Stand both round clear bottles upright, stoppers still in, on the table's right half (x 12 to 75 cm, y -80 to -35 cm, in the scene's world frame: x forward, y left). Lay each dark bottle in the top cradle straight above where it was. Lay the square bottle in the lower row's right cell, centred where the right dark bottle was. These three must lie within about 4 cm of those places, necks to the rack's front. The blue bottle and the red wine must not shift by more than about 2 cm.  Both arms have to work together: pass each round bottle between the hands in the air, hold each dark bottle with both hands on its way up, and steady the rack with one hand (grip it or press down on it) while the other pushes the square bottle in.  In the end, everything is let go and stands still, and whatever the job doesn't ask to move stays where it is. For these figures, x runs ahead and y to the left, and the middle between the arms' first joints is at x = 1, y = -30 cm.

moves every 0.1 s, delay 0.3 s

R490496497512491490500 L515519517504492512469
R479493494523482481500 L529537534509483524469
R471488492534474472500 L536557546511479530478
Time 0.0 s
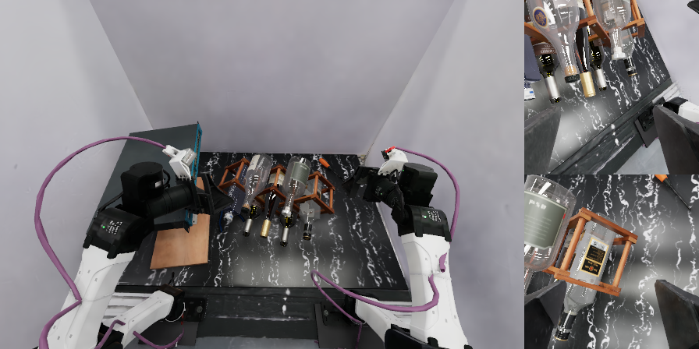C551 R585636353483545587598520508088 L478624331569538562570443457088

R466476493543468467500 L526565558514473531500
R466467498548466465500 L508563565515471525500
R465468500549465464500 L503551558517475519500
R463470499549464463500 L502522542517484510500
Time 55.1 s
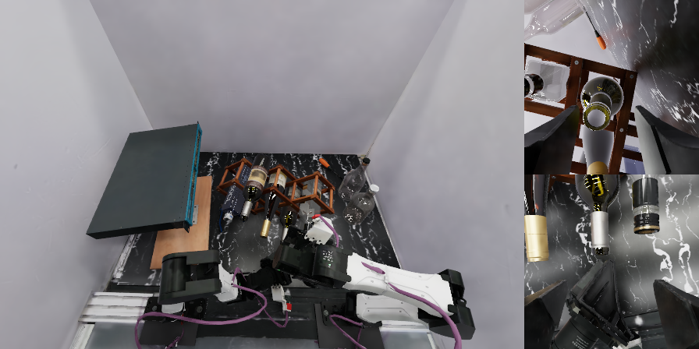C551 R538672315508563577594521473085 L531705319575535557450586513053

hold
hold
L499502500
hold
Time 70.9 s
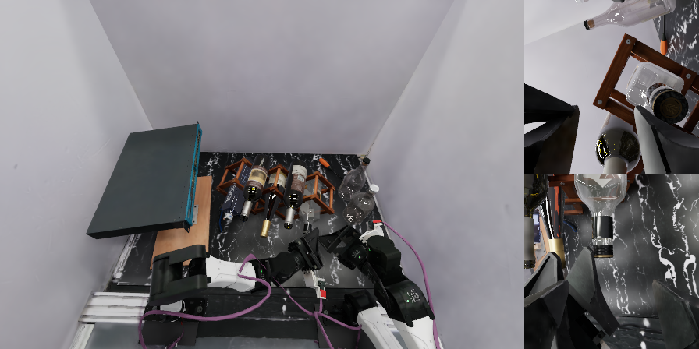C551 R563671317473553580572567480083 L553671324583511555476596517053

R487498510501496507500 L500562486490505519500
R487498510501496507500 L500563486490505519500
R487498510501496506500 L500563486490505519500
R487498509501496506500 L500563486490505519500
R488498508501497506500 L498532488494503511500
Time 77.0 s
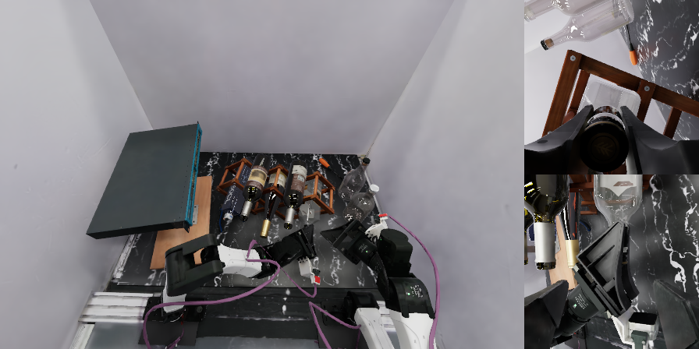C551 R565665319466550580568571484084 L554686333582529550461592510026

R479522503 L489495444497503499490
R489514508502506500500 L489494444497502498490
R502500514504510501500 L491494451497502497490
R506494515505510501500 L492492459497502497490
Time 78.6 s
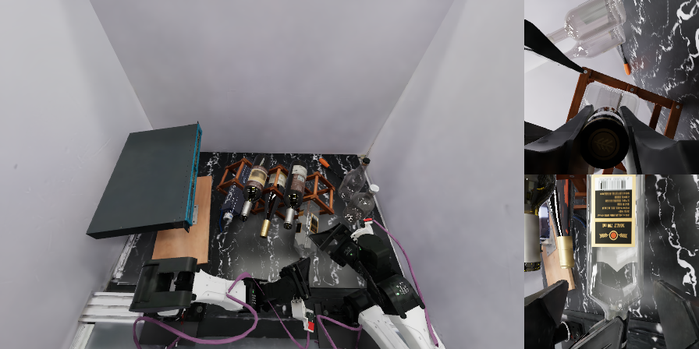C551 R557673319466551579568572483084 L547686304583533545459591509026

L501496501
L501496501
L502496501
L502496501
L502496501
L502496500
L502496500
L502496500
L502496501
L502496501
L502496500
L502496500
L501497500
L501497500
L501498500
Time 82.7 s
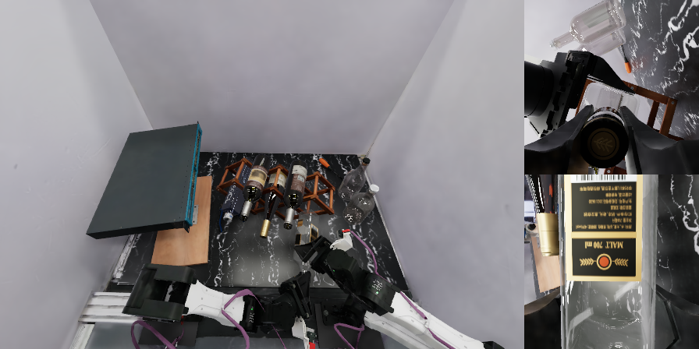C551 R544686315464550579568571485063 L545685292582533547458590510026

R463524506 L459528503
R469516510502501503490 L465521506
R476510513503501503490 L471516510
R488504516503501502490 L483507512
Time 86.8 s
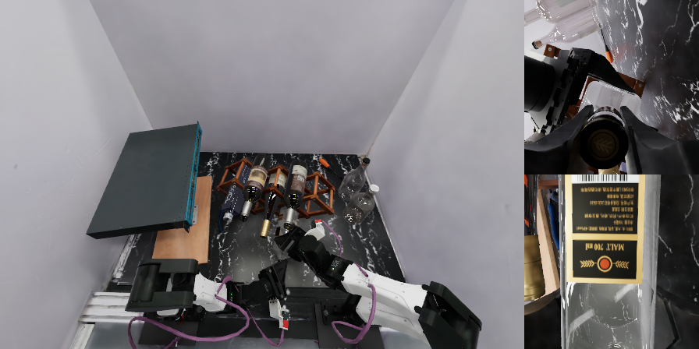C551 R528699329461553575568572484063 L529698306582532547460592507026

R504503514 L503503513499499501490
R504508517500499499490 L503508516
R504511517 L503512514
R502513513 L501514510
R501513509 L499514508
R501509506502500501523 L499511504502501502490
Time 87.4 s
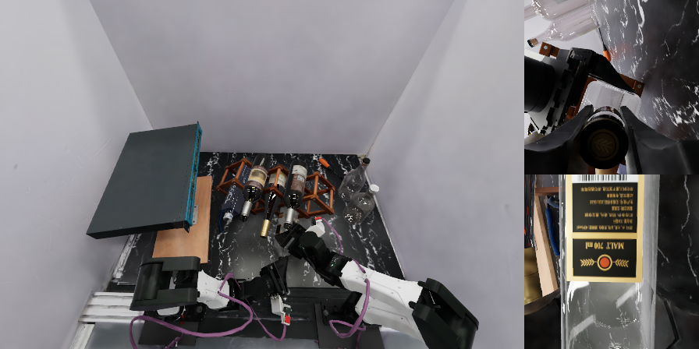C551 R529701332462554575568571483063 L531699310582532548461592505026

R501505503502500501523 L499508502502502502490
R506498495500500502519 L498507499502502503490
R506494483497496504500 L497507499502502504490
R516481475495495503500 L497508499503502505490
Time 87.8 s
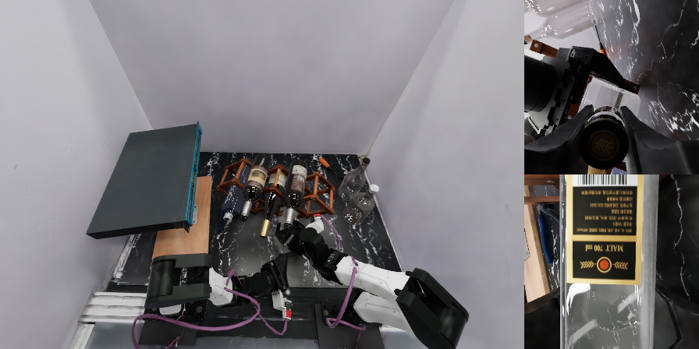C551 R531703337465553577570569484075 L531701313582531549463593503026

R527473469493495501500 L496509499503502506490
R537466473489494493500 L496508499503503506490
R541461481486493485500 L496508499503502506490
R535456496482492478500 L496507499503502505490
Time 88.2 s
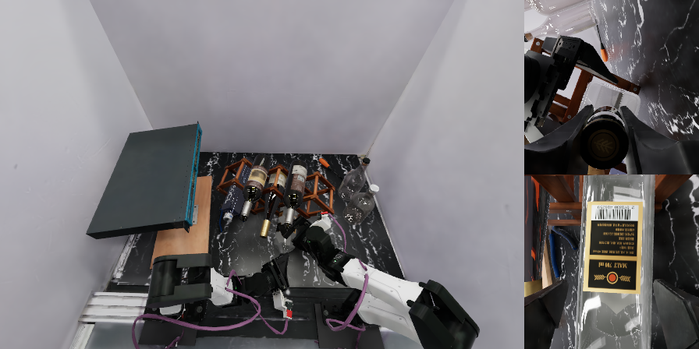C551 R537695339469547583570570486085 L532701313582530549465594502026

R528459502479490474500 L497507498502502505490
R515464510477489473500 L497506499501501504490
R508468517477490473500 L498504499
R504479527478491475460 L499503499
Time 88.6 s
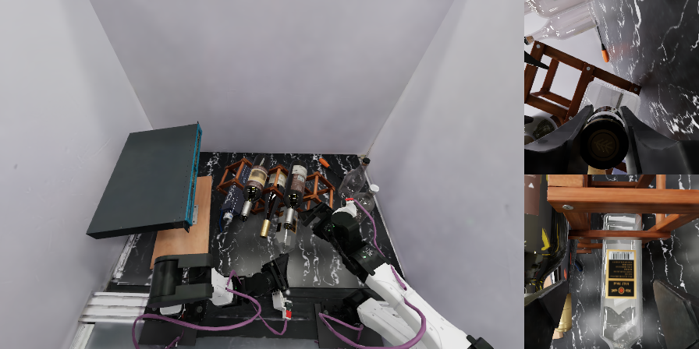C551 R554671343482548586577561482085 L531702312582531548462593505026

R507485535481494476460 L499503500
R508495532485496481464 L499503500
R505503525486496485492 L499503500
R499510506488496492495 L499502499
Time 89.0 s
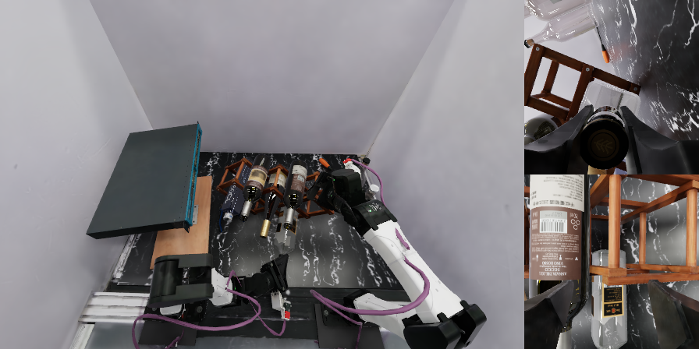C551 R559655357497562579592533478060 L531702312582532548461592506026

R494510495490496498500 L499502500
R490510488493496503500 L499502500
R487509488494497505500 L499502500
R485507489495497507500
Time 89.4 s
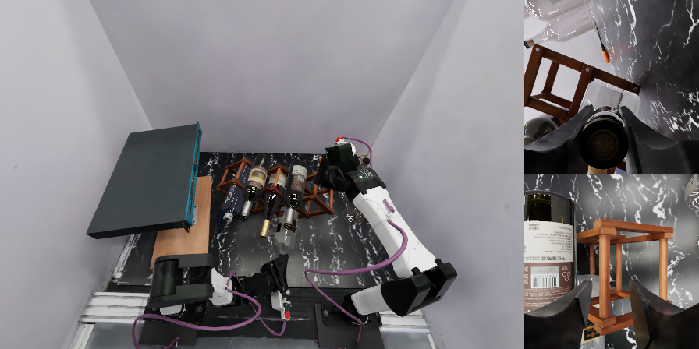C551 R564652369510567573596512476039 L531702312582532548460592507026

R485507490495497507500
R486506491495497507500
R487505493496498507500
R488503495498498507500
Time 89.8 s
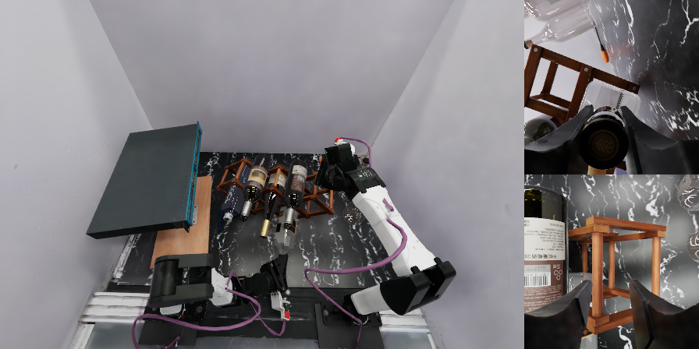C551 R565653368511569572597509476039 L531703312581533548460591507026

R490501497499498505500
R493500499500499503500
R496500499
hold
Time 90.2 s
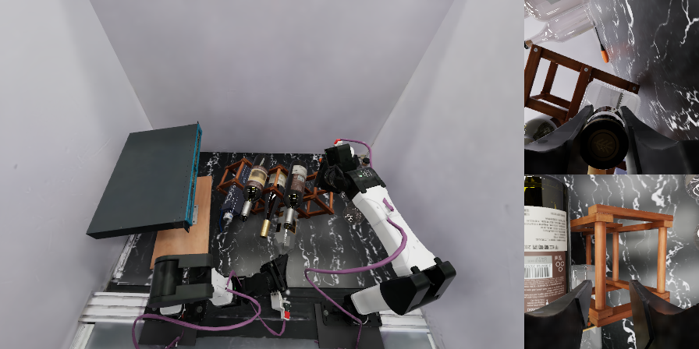C551 R563654366508571570596513476039 L531703312581533548460591507026

hold
hold
R502500500
hold
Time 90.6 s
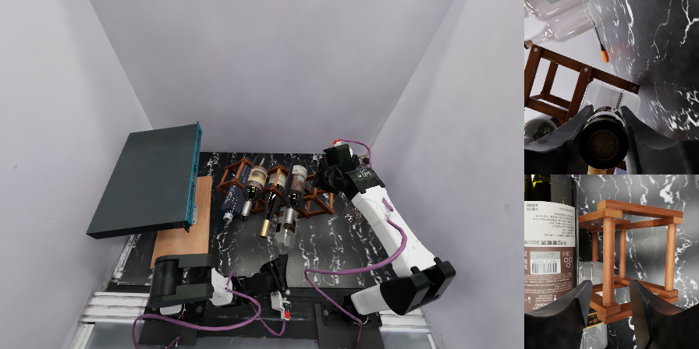C551 R562654366505572569596515477039 L531703312581532548460591507026

hold
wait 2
R501498501
R501498501
R501498502
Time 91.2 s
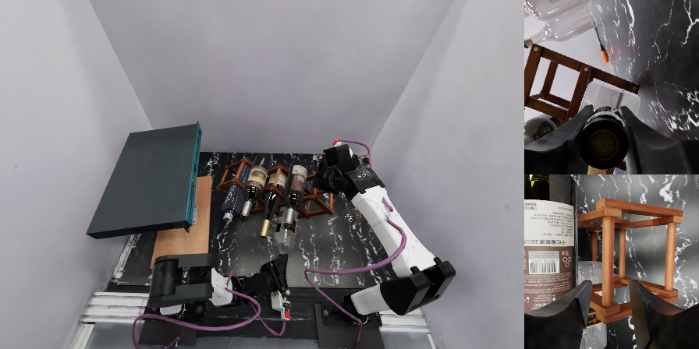C551 R562654365505572569596515477039 L531702312581532548460592506026

R501499502
R501499502
R499508504
R498518507
R496528511
R495532516
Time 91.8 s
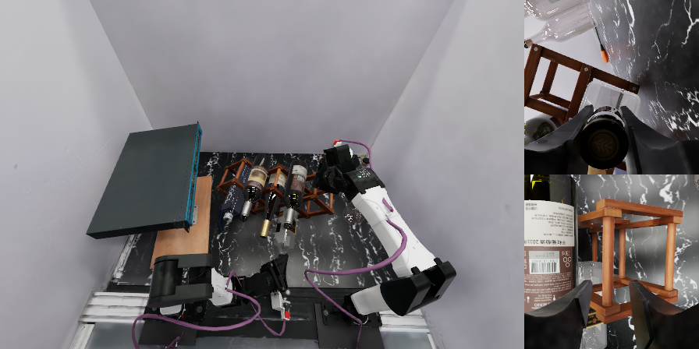C551 R562654366505572569596515477039 L531702312581532548460592506026

R495525517
R496520517
R497516514
R498515510
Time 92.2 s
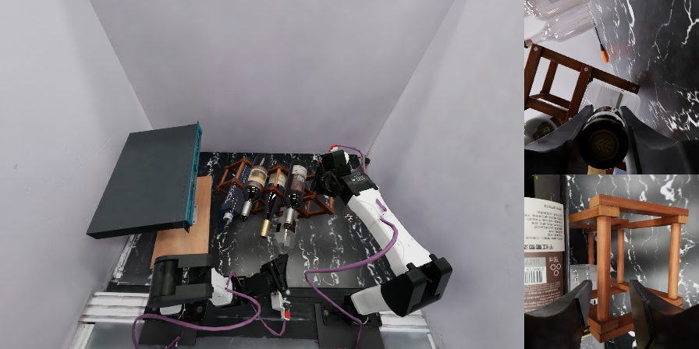C551 R562661366506572569596514477039 L531702312581532548460592506026

R499513507
R500512505
R500511505497500499468
R501511504497500499468
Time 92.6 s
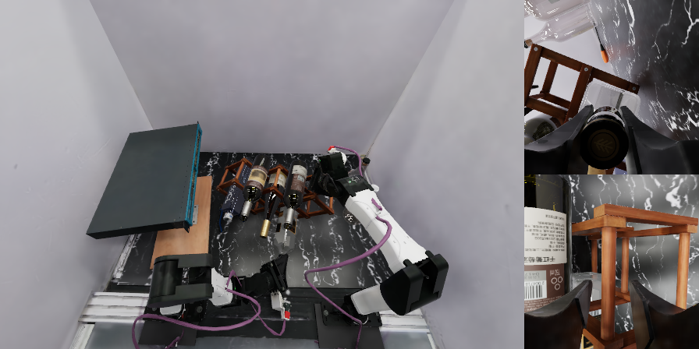C551 R561664370505570571596516477039 L531702312581532548460592506026

R501510503497500499477
R501508501497500499495
R500508501497499499495
R500508501497499499494
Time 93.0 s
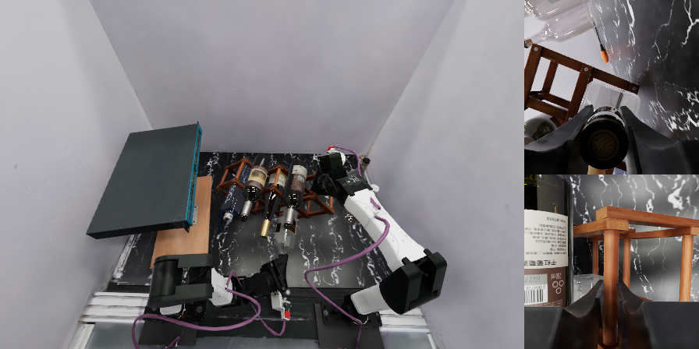C551 R560664370505570571596516477012 L531702312582532548460592506026

R500508501
R500509500497499499490
R499512498497499499490 L500501502
R499516495 L501501504
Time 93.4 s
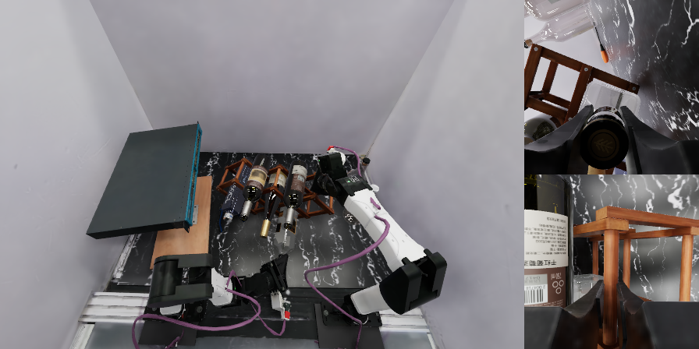C551 R560664370505570571596516477012 L531702312582532548460592506026

R498519493497499499490 L502502512501501500490
R499522491497500499490 L504503520502501500490
R500522491496500498490 L506505527503500499490
R500522490494499498490 L508505530505500499490
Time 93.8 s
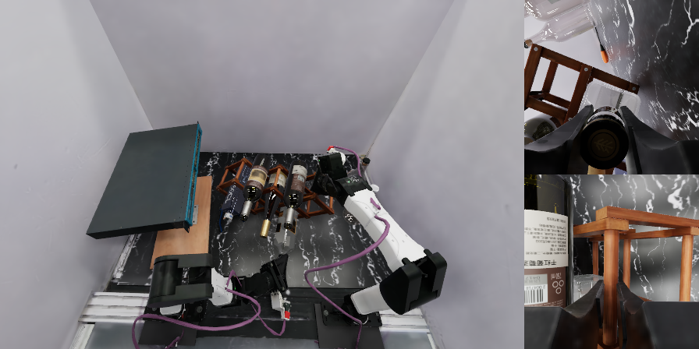C551 R560664370505569572596517478012 L531702312582532548460592506026

R500521490493499498490 L509506531506499500490
R499522490492499498490 L508505531506499500490
R500522490492499498490 L507503530505499500490
R500522489492499498490 L507502530505499500490
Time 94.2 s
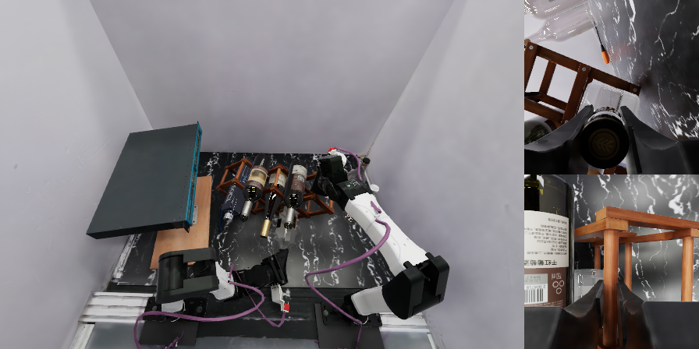C551 R560664371505566575596518477012 L532703318583531547461592507026

R499522489492499498490 L506501531504499500490
R499522489492499498490 L507500531503498500490
R499522489491498498490 L507498531501498500490
R499522489491498498490 L506497531500498501490
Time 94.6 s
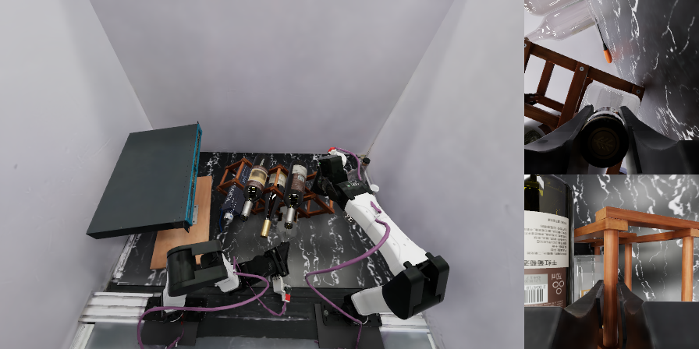C551 R560664371505566575596518477012 L534704326583530547462592510026

R499522489491498498490 L505497528499498501490
R499522489491498498490 L504498524499498502490
R499522488491498498490 L503498518
R499522488491498498490 L502499513
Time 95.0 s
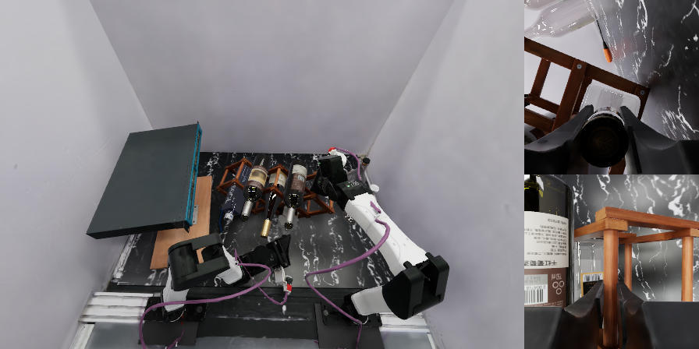C551 R560664371505566575596518477012 L536704332583530547462592509026

R499521488491498498490 L501499509
R499521488491498498490 L501499508
R499522488491498498490 L501499508
R499521488491498498490 L501499508
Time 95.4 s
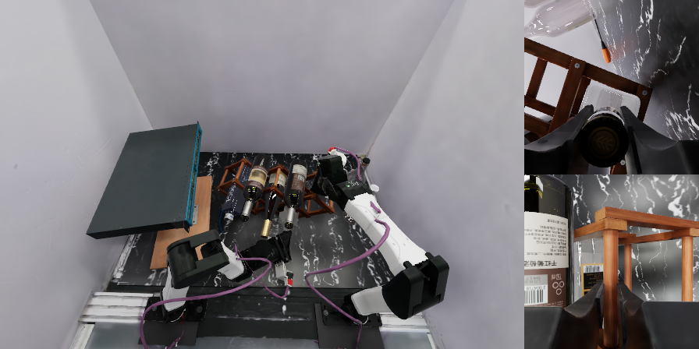C551 R561664371506566575596518477012 L537703336583531546461592508026

R499521488491498498490 L500500507
R499521488491498498490 L500500505
R499521488491498498490 L499500504
R499521488491498498490 L499500503
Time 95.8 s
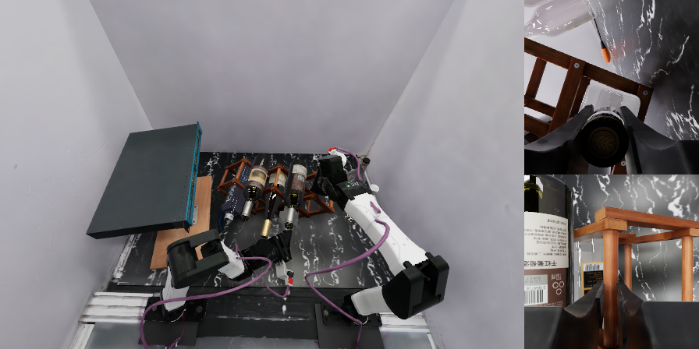C551 R561664371506566575596518477012 L537703337583532546461592507026

R499521488491498498490 L499500503
R499521488491498498490 L499500503
R499521488491498498490 L499500502
R499521488491498498490 L499500502
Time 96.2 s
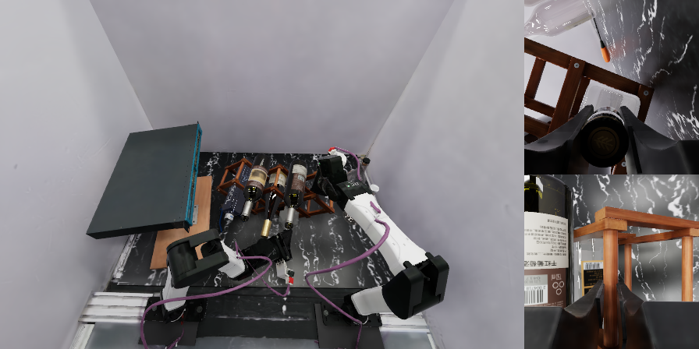C551 R561664371506566575596518477012 L537703337582532547460591507026

R499521488491498498490 L499500502
R499521488491498498490
R499521488491498498490
R499521488491498498490
R499521488491498498490
R500509492491498498527 L499500501500499500528
R501497497491498498527 L499500501500499499528
R501485489491498498524 L498500494500500499523
R500460483497498501500 L498502484
R500440469502498502500 L495506465
R501434459503499503500 L490508449498502502500
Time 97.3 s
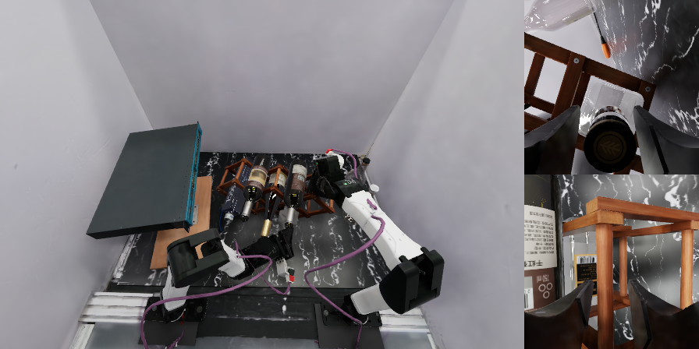C551 R561669371507572569596513476038 L537702339582531549461592508052

R500440448503499503540 L484503437497503502500
R501448443504500503540 L479490439498502499500
R504464454503502503539 L474478457498500497535
R506475468502503502511 L472477470498498497535
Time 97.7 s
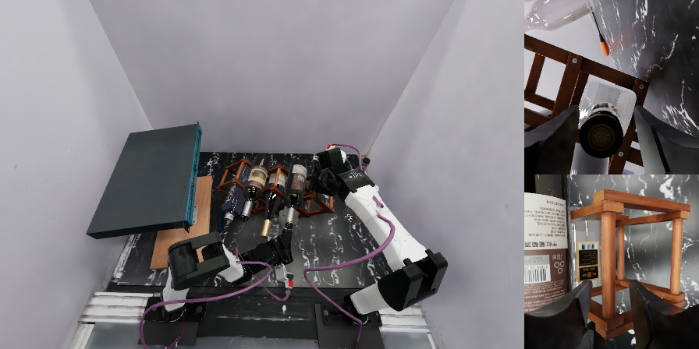C551 R560659365507574567597512478044 L535705332581532549459591508053

R507483483502504502507 L478488482498499499526
R505487491502503501500 L484503487497500503500
R504485494503503502500 L490515489496501505500
R503484495504503502500 L492518489496502506500
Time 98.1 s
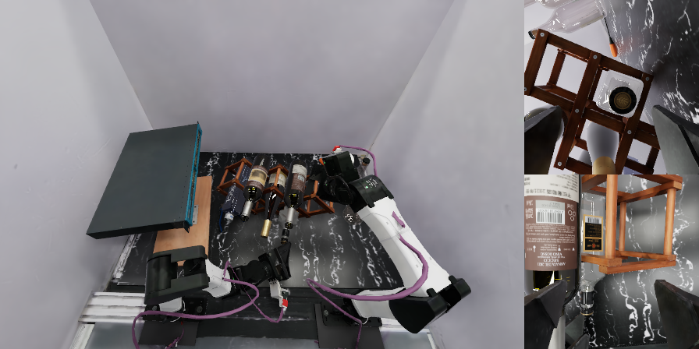C551 R559651354504573568597513480087 L530698320583528548463592510086

R503484495504503502500 L493517489496502506500
R502484496505502503500 L494517488496502506500
R502484497505502503500 L495514489496502505500
R501485497505501502500 L497507493498502503500
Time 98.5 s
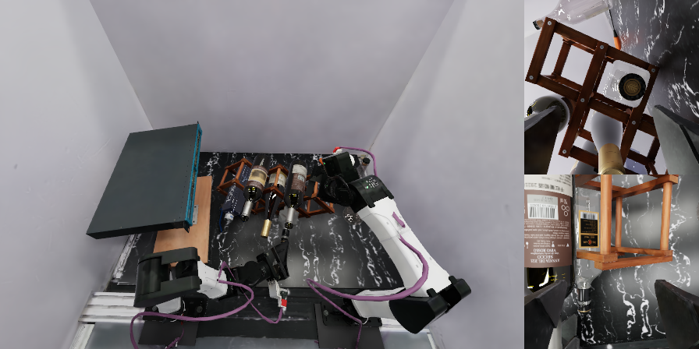C551 R560651353506574567597512479088 L528694320582526551465593510088

R501488498504501502500 L498501497
R500494499 L500497500
L501497500
R500504501 L501498500
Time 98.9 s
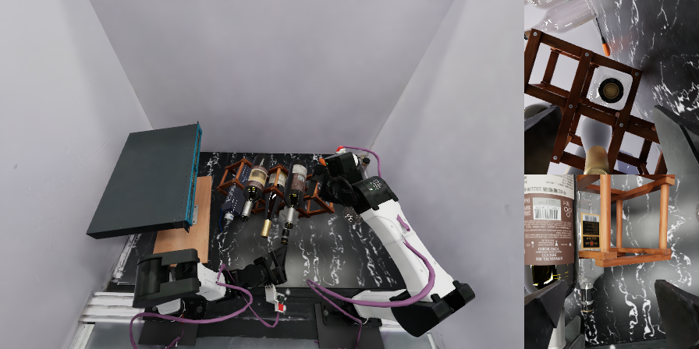C551 R560648352505572569596514478088 L526699317581532548460591507088

R500503501
R500503501
R500503501
R500503501
R500503501
R500503501
R500503501
R500503501
R499503501
R499503501
R499502500
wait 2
